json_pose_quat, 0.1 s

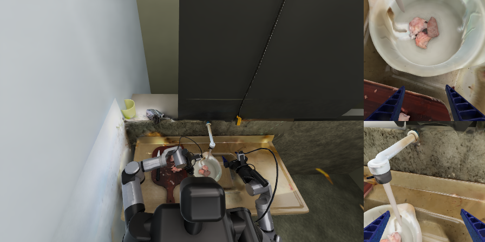R 437 -320 306, 92 26 -29, 28 -96 1, 103. L 397 -54 181, 16 -40 -90, -95 -33 -2, 63. Camera -76 64 1216, 68 -4 -73, -3 -100 3
{"right": {"position": [0.437, -0.320, 0.306], "rotation": [0.078, -0.794, -0.116, -0.592], "gripper": 0.103}, "left": {"position": [0.397, -0.054, 0.181], "rotation": [0.120, 0.793, -0.568, 0.185], "gripper": 0.063}}

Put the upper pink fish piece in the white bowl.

{"left": {"position": [0.406, 0.006, 0.186], "rotation": [0.103, 0.775, -0.607, 0.145], "gripper": 0.067}}
